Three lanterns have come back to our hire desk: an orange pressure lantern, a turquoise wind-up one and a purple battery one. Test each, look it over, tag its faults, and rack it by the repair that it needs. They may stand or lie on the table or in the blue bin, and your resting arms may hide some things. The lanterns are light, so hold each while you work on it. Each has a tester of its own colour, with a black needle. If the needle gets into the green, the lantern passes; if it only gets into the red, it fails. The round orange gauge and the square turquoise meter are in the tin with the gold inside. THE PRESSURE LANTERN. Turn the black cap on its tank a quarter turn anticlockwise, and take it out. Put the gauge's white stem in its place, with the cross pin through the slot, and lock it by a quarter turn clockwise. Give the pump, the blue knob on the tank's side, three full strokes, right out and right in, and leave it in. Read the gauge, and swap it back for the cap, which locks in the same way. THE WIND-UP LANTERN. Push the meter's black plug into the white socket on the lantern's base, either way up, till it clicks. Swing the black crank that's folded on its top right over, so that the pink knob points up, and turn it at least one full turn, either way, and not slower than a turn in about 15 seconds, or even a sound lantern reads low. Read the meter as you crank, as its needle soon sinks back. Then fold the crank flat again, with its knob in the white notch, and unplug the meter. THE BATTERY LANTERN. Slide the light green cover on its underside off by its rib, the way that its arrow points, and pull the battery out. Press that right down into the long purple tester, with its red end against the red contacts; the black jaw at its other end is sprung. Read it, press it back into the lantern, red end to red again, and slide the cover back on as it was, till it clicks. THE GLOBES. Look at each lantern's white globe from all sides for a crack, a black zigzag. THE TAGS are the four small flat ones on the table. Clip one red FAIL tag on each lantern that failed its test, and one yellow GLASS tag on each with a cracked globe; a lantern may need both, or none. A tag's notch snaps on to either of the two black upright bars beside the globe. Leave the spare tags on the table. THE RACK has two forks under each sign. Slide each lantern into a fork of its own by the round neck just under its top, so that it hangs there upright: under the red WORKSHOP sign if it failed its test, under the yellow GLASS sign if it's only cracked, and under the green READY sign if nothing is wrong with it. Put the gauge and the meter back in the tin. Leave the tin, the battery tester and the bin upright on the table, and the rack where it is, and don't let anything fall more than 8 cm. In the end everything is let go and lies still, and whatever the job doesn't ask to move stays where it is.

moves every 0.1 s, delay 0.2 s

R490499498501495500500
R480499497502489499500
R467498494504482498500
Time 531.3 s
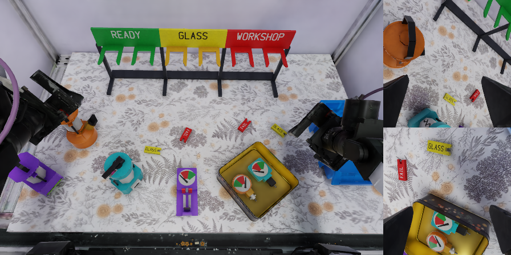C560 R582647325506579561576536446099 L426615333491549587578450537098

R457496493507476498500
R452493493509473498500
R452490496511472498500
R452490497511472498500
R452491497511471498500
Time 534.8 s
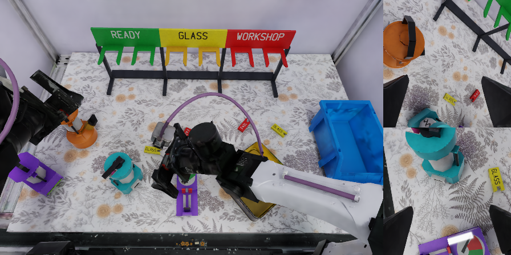C560 R479646306413545520528511595099 L426615333491549587578450537098

R469480500509492508500
R472481500508493508500
R475481500508494507500
R477481500507494507500
R478482500507495507500
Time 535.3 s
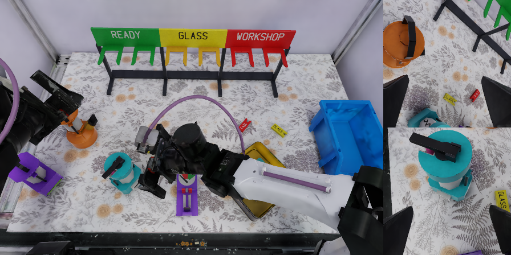C560 R470646305410541515520507598099 L426615333491549587578450537098

R478482500507495507500
R478482499506495506500
R481482499506495506500
R484481500505496506500
R488483499505496506500
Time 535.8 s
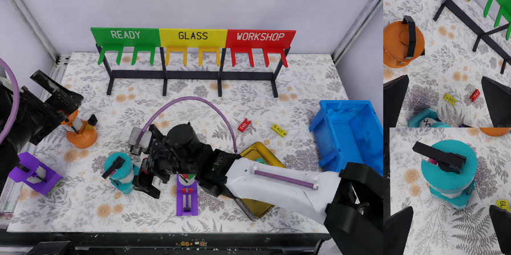C560 R466646305409540514517504598099 L426615333491549587578450537098

R489483500505497505500
R489483500505497505500
R489484500505497505500
R490485500504497505500
R493490499503498504500
R496495499
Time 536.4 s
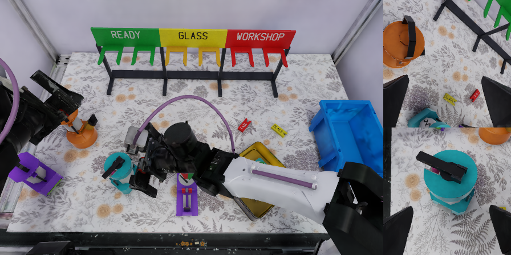C560 R464644305408537513515502599099 L426615333491549587578450537098

hold
hold
R501502500
hold
hold
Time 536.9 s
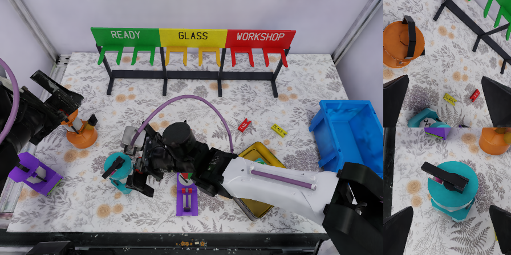C560 R462642305407534512513500599099 L426615333491549587578450537098

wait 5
R494505503
R486508505
R487507505
R484506504
R485502503
R483498505
R487498505
R490500505
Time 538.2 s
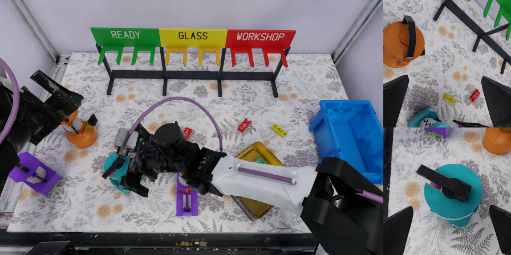C560 R458646306407535511512501599099 L426615333491549587578450537098

R491500505
R490499505
R489500504
R489500504
R490499504
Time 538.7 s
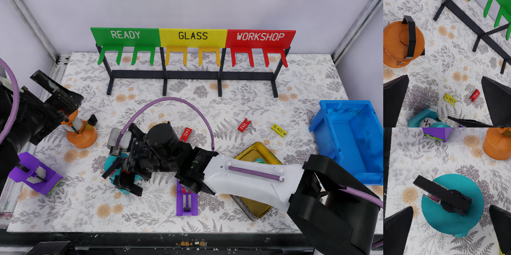C560 R454647306407535511511500599099 L426615333491549587578450537098

R493498504
R496498504
R498497503
R498497504
R498497503
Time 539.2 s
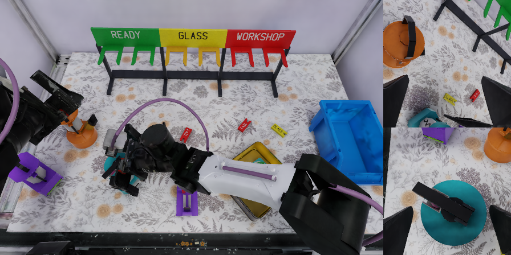C560 R452647307407535510511500599099 L426615333491549587578450537098

R498497503
R498497503
R498498502
hold
hold
hold
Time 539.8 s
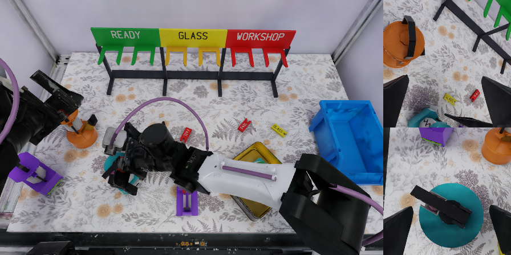C560 R451647307407534512513500599099 L426615333491549587578450537098

hold
hold
hold
R500500500500500500460
R500500500500500500460
R500500500500500500460
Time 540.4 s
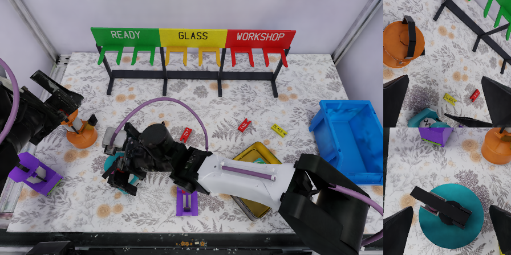C560 R451647307407534512513500599094 L426615333491549587578450537098

R501500500500500500460
R501500500500500500460
R500500500500500499460
R501485500 L501500498496500497500
R502470500 L503500497492501494500
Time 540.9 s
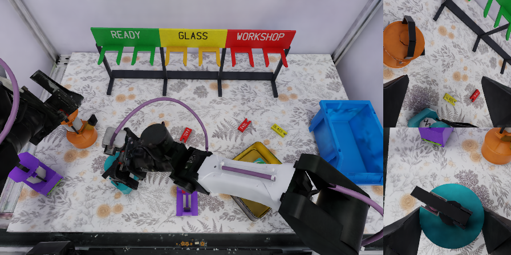C560 R451647307407534512513500599070 L426615333491549587578450537098

R502470500 L503499497492501494500
R512460497504495507490 L505494497490501490500
R521449494508490514490 L506491494488501487500
R521448494508489515490 L506491495489501488500
R526444494512486519490 L508493493487501486500
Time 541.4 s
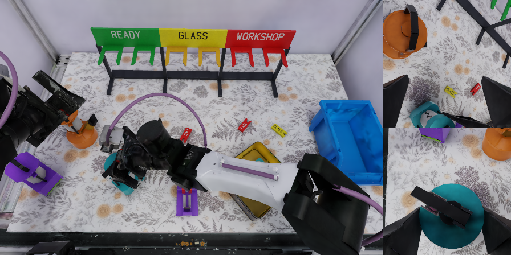C560 R452646307408538511513503599070 L427617332494557582576450541098

R527443495516484522490 L510497490484501484500
R533448490519481523490 L510496489481500481500
R535448487521479523490 L511495488480499479500
R534445486524478524490 L513496486480498478500
R534443484526478525490 L514497484480497477500
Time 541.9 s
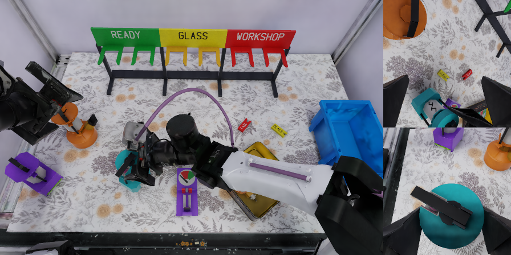C560 R462637306403524501500497600070 L428615331503571570567447551098

R535445483528478524490 L514496483480496476500
R536448482529478522490 L514495484480496476500
R527457484524483517490 L514495484480495476500
R518466486518488513490 L515494484480495476500
R510476487513492509490 L516494484480494475500
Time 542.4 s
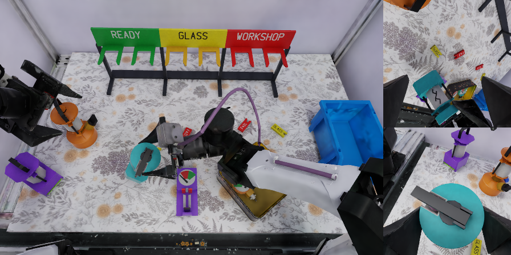C560 R473626304401505484483476596070 L430615328518583553551446567098

R508483489509495506490 L516493484481494475500
R508487492507497504490 L517494484481493475500
R508489494507498504490 L518493484481493475500
R507489495506499503490 L520493484481493474500
R504490497505500503490 L520493485481493474500
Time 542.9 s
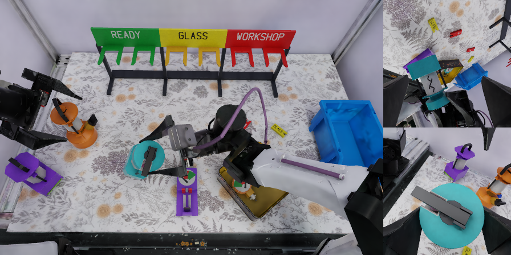C560 R476621302403500476478466591070 L433615324536586535531454583098

R502494499 L522494484481493474500
R500500502 L524496483480493474500
R500504502 L531504480478496473500
R499505502 L537512476476498473500
R499505502 L541520476479503477500
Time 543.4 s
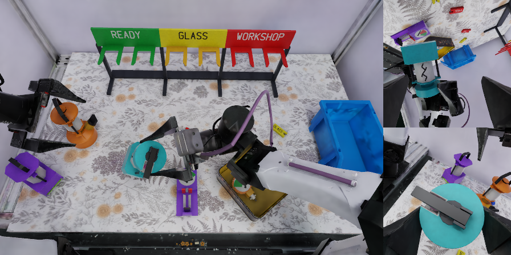C560 R477617300403497475478460589070 L438615320552582524516463592098

R499504502 L543521478484507483500
R499504502 L543520481490510487500
R499504501 L533513488494508490500
R499504501 L527511492495506491500
R499504501 L523508494496504493500
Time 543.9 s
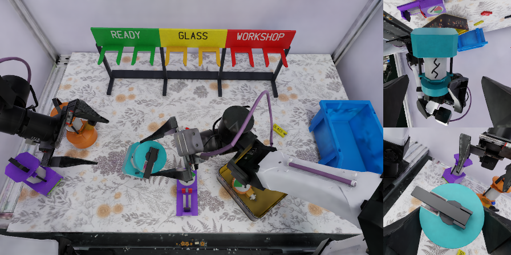C560 R477618300403497475478460589070 L450625312566575504517479596098

R499504501 L523509493495504493500
R500504502 L522509493495503493500
R500504501 L519506494495502494500
R500504501 L516505495495501494500
R500503501 L515503495495501494500
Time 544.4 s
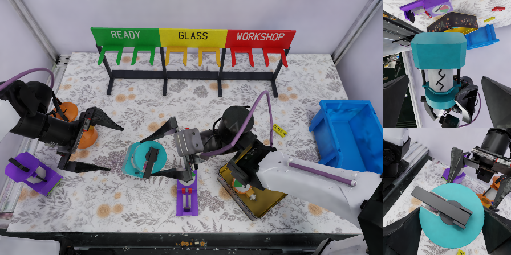C560 R477618300403497475478460589070 L456631311568573500523479595098

R500502501 L515503494495501494500
L515502493494501494500
L515502493494502494500
L512500493494501495500
L510499494494500495500
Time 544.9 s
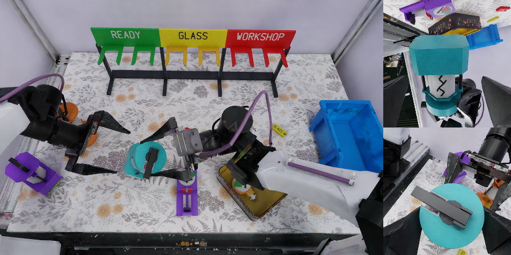C560 R476618300403498475478461589070 L459633310569573498525479594098

L508498493494500495500
L508498493494500495500
L508497493494500495500
L508497493494500495500
L507497494494500495500
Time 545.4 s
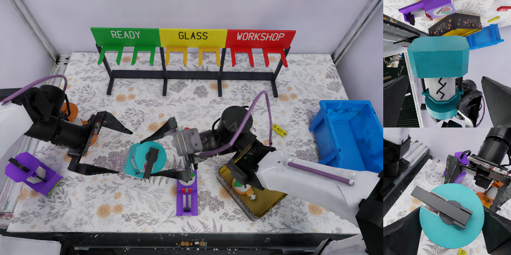C560 R476618300403498475478461589070 L460634311569572498525479594098

L504498495495500497500
L502498496496500498500
L501499496
L500499497
hold
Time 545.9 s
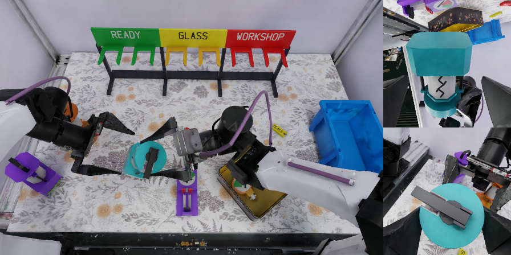C560 R476618300403498475478461589070 L462633310572569495525481595098

hold
hold
hold
hold
L500504499
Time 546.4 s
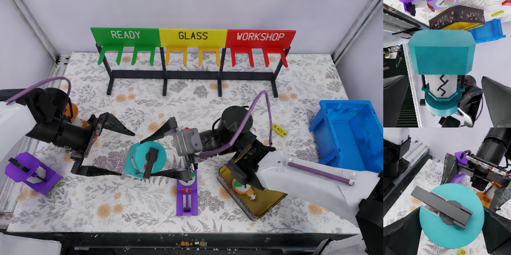C560 R476618300403498475478461589070 L462633309572569494525483595098

L500508497500500500500
L503511497
L507511500
L512511503503501500500
L515513505504500500500
L511509506504499500500
L510508507504498499500
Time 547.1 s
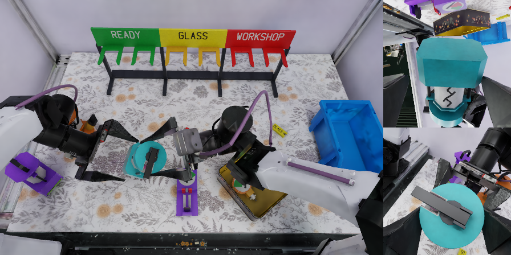C560 R476618300403498475478461589070 L464638306572569490526486596098

L510506508505498499500
L511507506505499499500
L509504506505499499500
L507501507505499499500
L506501507505498499500
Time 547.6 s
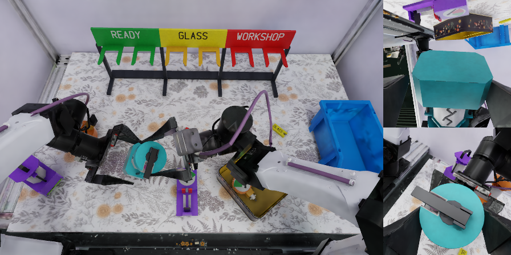C560 R477619300403498475478461590070 L468642306572569490526487596098

L507502506504499499500
L508503505504499499500
L508502506505499499500
L506500506505499499500
L504498506504499499500
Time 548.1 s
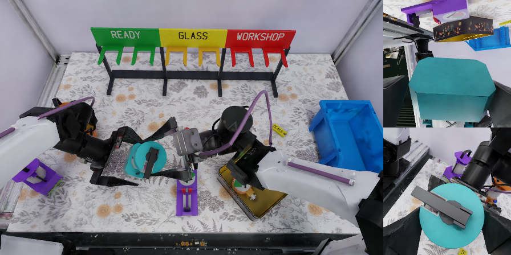C560 R477619300403498475478462590070 L471645306572569490526487596098

L502496507505499499500
L502496506504499499500
L502496505504499499500
L501496505504500499500
L501496504504500499500
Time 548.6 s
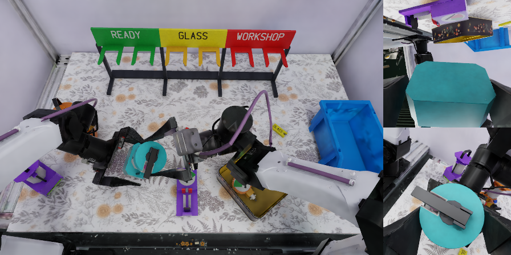C560 R477619300403498475478462590070 L472646306572569491525487596098

L501496503503500500500
L500496502
L500497501
L500498501
hold
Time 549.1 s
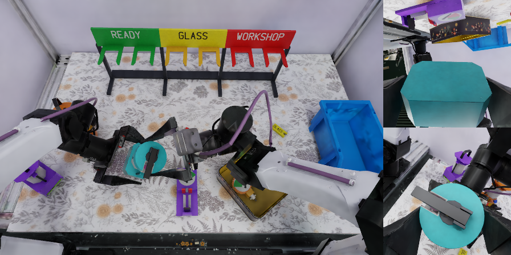C560 R477619300403498475478462590070 L472645307572568492525484596098

hold
hold
L500500501501500500460
L500500501501500500460
L500500501501500500460
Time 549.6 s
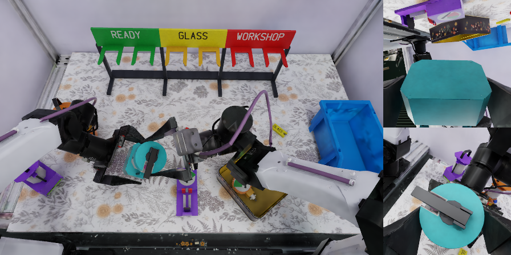C560 R477619300403498475478462590070 L472645307573568493525484596093

L499500500501500500460
L500500500501500500460
L500500500501500500460
hold
hold
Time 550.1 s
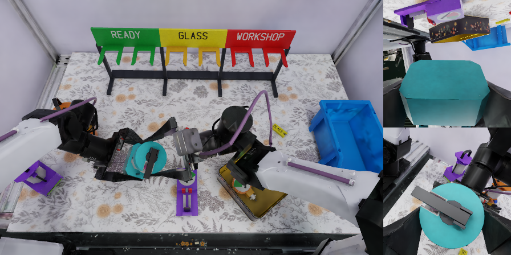C560 R477619300403498475477461589070 L472645307572569493525484596082

hold
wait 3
R500500501499500500525
R500500501499500500525
R500500501499500500524
R500503499
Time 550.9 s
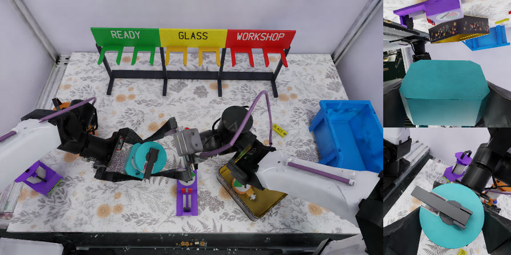C560 R477618300403498475478460589081 L472645307572569494524483595082

R500505498497499498500 L500499498
R500505498497499497500 L500499498
R500505498497499498500 L499499498
R514505502498499498500 L499499498
R528504506
R529504505
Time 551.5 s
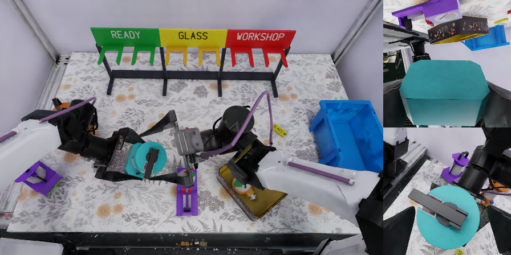C560 R477618301403497476479460589094 L472645308573569494524482595082

R536504502498500498500
R538499497498500498500
R541499495497500498500
R541503496493506496500
R537509495488510494500 L500499502
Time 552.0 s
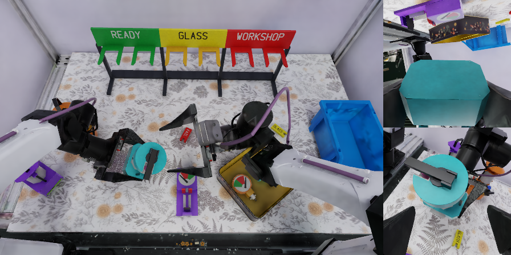C560 R488620307402499481483463591094 L472645307572569493525483595082

R531515492484513491500 L500499502
R528516494482516490500 L500499502
R527519498481519489500 L500499502
R529524501480521487500 L500499502
R529527502479521486500 L500499502
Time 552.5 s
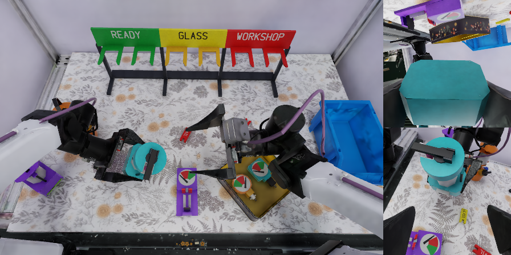C560 R501620306400503495494474596094 L472645307572569493525483595082

R530528501479521485500 L500499502
R531530501479521485494
R531531500479520484494
R532530499479520484491
R532528499480520483495
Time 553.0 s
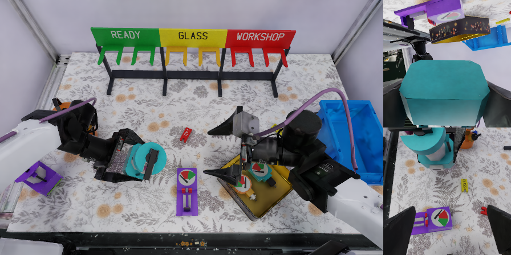C560 R511624307403518519518492598091 L472645307572569493525483595082

R532522500482519483493
R532516501484519483500
R532514501485518483493
R533516500485518482500
R533516499485517481493
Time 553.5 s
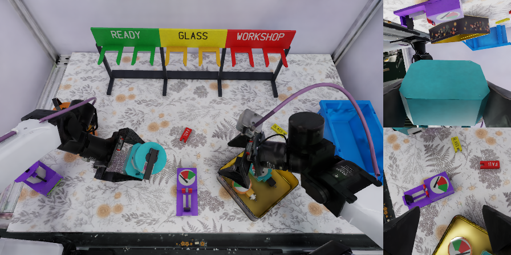C560 R522633308416542534541508591081 L472645307572569494525483595082

R534516499485516481495
R534517499485515480493
R535520498484515479495
R535520497484514478493
R536518497485514478495
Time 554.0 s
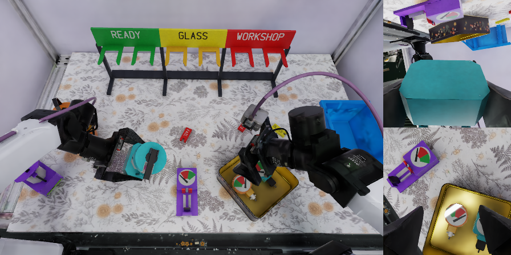C560 R534638309436565540561511579071 L472644307572569494525483595082

R537516497486513477500
R537516497486512477500
R536516497487511476500
R534514497488509478500
R528511496490507482500
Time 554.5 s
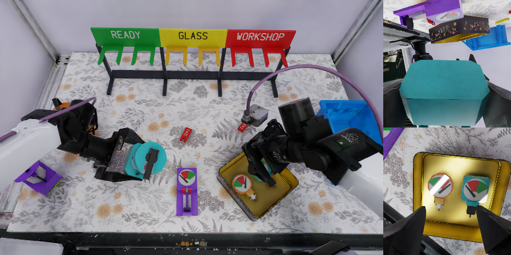C560 R546644309463586535575505566066 L472644307572569494525483595082

R521510497493505486500
R515509499495504490500
R511509500496503492500
R508508501497502494500
R506508501497501495500
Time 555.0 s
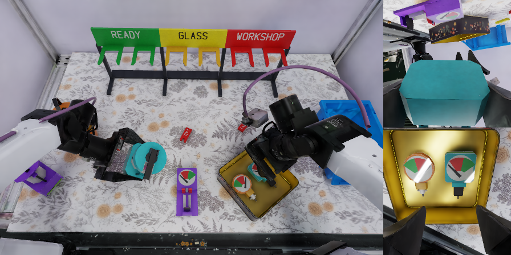C560 R554650308482595527580497560066 L472644307572569494525483595082

R505507501498501496500
R505508501498501496500
R505508501498501496500
R504506501498501497500
R502505501
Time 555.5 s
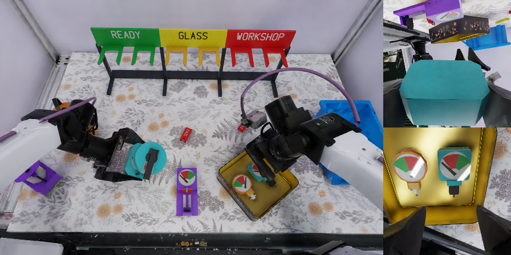C560 R556653309489596525581494559066 L472644307572569494525483595082

R501503500
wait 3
R500503504
R500506507
R499513509
R498517510502500500500
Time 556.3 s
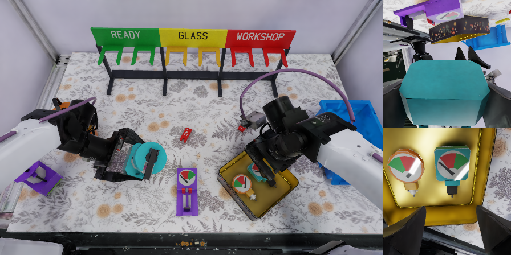C560 R557654309491597523581494558066 L472644307572569494525483595082

R497522510
R497525507
R498526505
R498518504
R498515504
